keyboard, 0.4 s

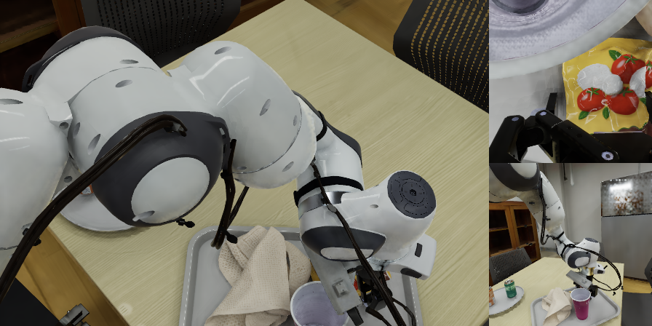R 188 958 543, -8 98 18, -41 -20 89, 84. Camera 977, 0 76 65, 100 0 0

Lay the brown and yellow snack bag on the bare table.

> a1 r3 s1 x25
